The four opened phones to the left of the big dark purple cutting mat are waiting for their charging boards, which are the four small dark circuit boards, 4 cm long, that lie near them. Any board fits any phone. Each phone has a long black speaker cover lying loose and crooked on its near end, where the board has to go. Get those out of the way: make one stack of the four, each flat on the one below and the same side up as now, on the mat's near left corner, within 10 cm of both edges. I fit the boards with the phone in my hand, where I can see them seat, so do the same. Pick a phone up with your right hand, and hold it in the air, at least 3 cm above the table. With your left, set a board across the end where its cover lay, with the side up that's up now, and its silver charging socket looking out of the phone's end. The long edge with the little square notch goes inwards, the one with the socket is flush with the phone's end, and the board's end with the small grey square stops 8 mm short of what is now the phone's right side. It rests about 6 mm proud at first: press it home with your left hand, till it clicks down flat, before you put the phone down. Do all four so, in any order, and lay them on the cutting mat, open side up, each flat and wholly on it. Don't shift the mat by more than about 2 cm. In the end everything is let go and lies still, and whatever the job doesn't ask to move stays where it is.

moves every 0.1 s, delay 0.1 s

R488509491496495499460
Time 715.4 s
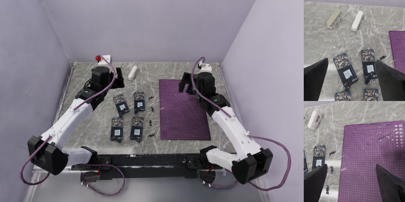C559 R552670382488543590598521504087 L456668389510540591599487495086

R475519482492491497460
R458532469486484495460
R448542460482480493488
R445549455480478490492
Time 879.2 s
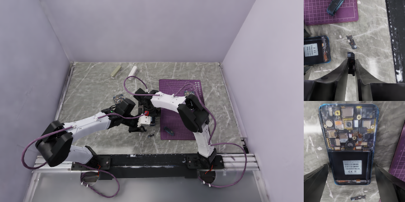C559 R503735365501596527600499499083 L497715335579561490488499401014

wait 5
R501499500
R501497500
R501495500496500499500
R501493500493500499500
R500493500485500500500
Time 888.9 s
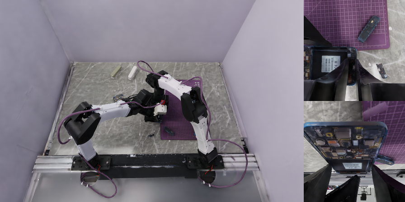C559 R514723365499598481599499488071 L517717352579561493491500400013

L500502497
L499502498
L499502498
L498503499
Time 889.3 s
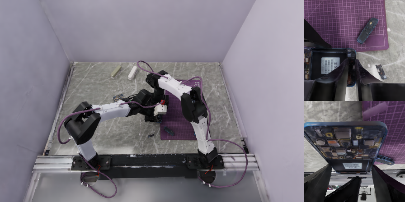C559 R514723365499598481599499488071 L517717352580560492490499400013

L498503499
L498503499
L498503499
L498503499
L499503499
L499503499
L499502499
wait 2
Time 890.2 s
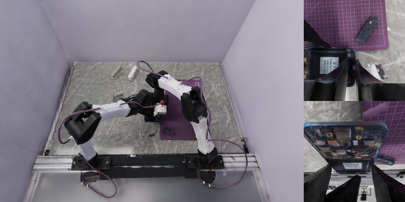C559 R514723365498598482599499488071 L517718351580560492490499400013

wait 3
L500500500
L500500500500500500514
L500501500500500501511
L500500500500500500510
hold
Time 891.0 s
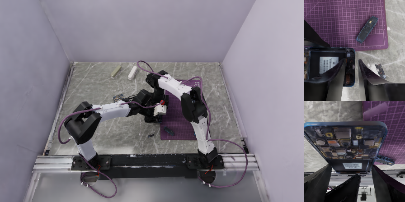C559 R514723365498598482599499488071 L517718351579560491490499400024

L500495500
L500490500
L500486500
L500481500
L501481502
L503479503
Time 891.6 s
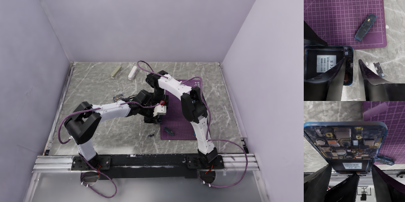C559 R514723365498598482599499488071 L516718350578561490490496401024

L503480504503500498500
L503480504503500498500
L504480504503500498500
L504480505503500497500
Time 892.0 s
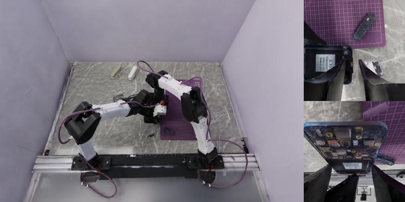C559 R514723365498598482599499488071 L516718350578562490490495401024

L504483505504500497476
L502490502503500498476
L500501501502500499484
L499510501
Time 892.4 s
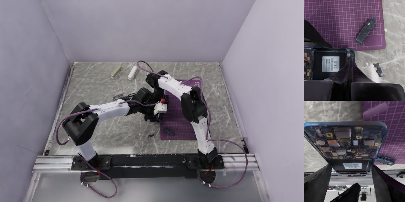C559 R514723365498598482599499488071 L517714351579560491490498400000

L499514501
L499517500
L498520500
L497523499
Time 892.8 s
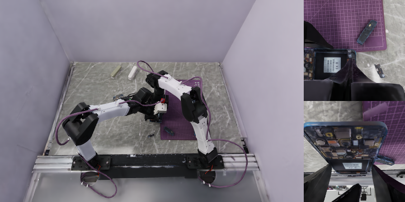C559 R514723365498598482599499488071 L517714352580559492490500400000

L497522499
L497522499
L497521499
L497521499498500502500
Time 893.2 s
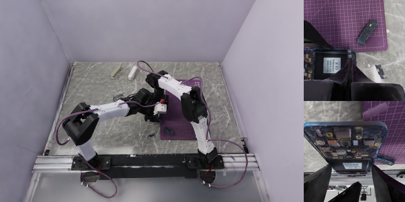C559 R514723365498598482599499488071 L517714352581559493490501400000

L497521498498500503500
L496521498498500503500
L496520498498500503500
L497513499
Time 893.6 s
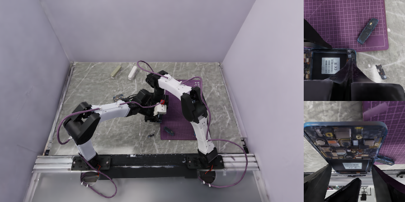C559 R514724365498598482599499488071 L517717352580559492490500400000

L498505500
L499502500
hold
hold
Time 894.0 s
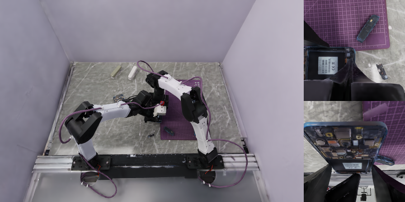C559 R514724365498598482599499488071 L517719351580560492490499400000

L499494498
L499487497
L499484494
L498481492
R503499498 L497480478
R506499498 L496480465
R522500492499498500490 L492484456501493502533
R538499486 L491489451500486504533
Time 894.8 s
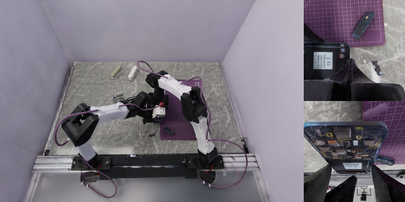C559 R514724365499598481599499488071 L514718347578562492491499400002

R559496480500495501490 L489498465500474508528
R572488483504494503490 L488504482500463510500
R577485486506493505490 L490511497501464509500
R579489485507491504490 L492515504500468507500
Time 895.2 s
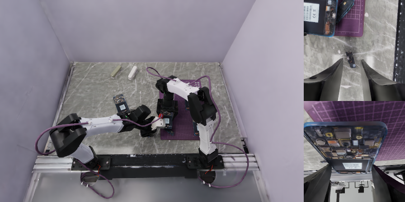C559 R531726356502597474599496489071 L509722333570571504508498400033

R569498487506491503490 L497514508501477502500
R560506488505490502490 L502512508502485498500
R539514495504491502490 L506510505502491497500
R523520500504492501490 L508506502501495496500
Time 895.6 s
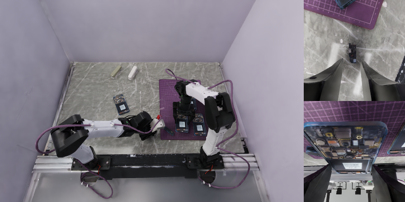C559 R552725350500597476600498492071 L506729334563576518528500404033

R511520504505494501490 L511498501501497495500
R505520505505496501490 L511494500501498495500
R504516504504497500490 L510493499501498496500
R504512504503498500490 L508494498501499497500
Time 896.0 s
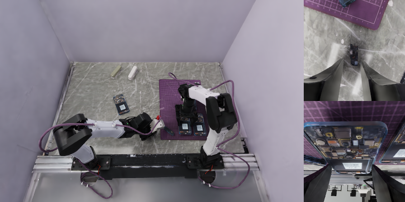C559 R556730349499598478600500497071 L506731335563575520530500405033

R504508503 L507495498501499497500
R504507501 L507495498500499497500
R504506500 L506495498
R505505499 L504496499
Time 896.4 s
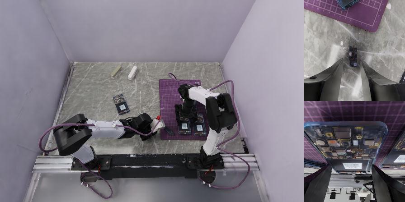C559 R555731350499598481600501498071 L507730335564574521530500405033

R504504499 L503497500
R503503499 L502497501
R502501500 L501498501
L501498501
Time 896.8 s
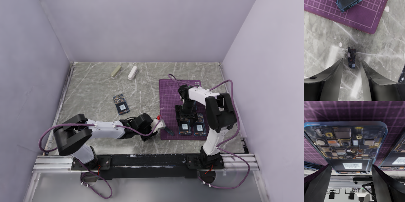C559 R556732350500598480600500499071 L508730334564574521531500405033

L501498501
L501498501
L501498501
L501498501
L501498501
hold
hold
L501498501
L501498501
hold
L501498501
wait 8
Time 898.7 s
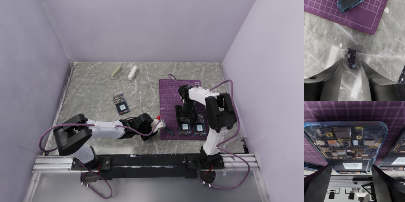C559 R557733350500598480600500499071 L508729335565573521531500405033

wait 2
L500502500
L500505500
L499508500
L499511500
L499513500
L498516499
L496519497
L495520496
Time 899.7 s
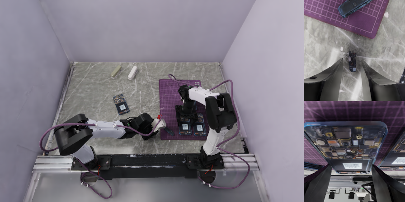C559 R557733350500598480600500499071 L509729335566572522531500405033

L494519496
L492519495499500503500
L491518495499500504500
L491518494498500504500
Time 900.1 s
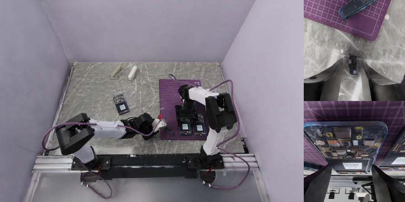C559 R557732350500598480600500499071 L510730336567571522531500405033

L491517496498499504500
L491517496498499504500
L491516496499499504500
L494510498
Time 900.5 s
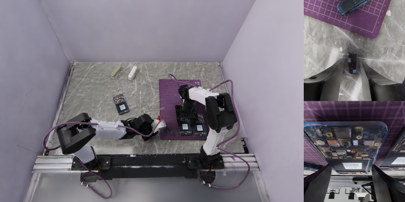C559 R557732350500598480600500499071 L509732335565572522531500405033

L498503500
hold
hold
L499501499
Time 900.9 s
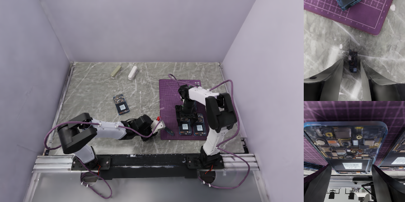C559 R557732350500598480600500499071 L508734335564573522532501405033

L499501498
L499501498
L499501498
L499501498
L499501498
L499501498
L499502498
L499501499
L499501499
L499501499
L499501499
L499501499
L499501499
hold
L499501499
R500503500 L499501499499501500480
R500505500 L499501499499501500480
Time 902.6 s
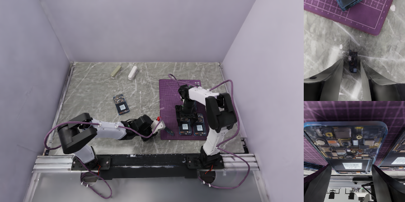C559 R557732350500598480600500499071 L508734335565573523532501405030

R500507500 L499501499499500500472
R500509500 L499501501500500500485
R500509500 L498501501500500500486
R500508500 L498500501500500500486
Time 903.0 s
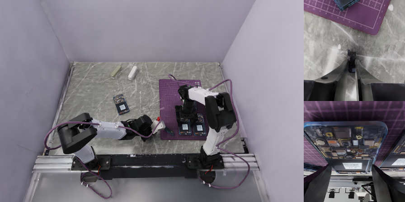C559 R557733350500598480600500499071 L508734335565573522532500405014

R501507499 L499491501500500500486
R501507498 L499481500
R501506497 L499465500
R501506497 L501449500
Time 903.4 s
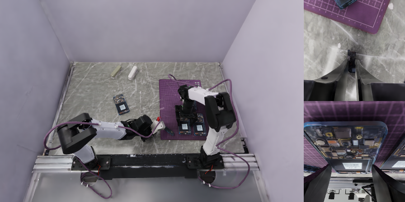C559 R556734351500598481600500499071 L507734334564574521531500405014

R501506497499500500514 L507445504502500497490
R501505496499500500514 L511447506503499495490
R501503496499500500513 L502462504503490496490
R501501497 L492474502502481497490
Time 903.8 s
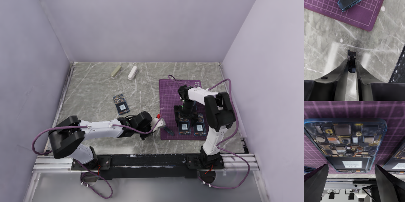C559 R556735350500598480600500499083 L506724334562576520532500405014

R501488500 L480474500503464496490
R500477501 L470474498504451495490
R500465501 L459477497504439496490
R499453503 L454479500504432496490
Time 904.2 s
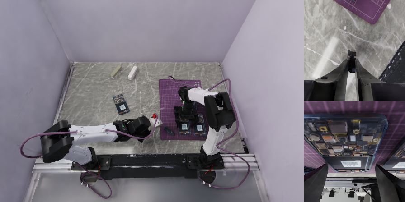C559 R557734349501598478600499499084 L500720330554576536555501416014

R496456506504500501500 L449481502504427496490
R494464505504499501500 L445481503505425497490
R477477508507497500500 L448476504508427496490
R460484512510495500500 L452475504509430495490
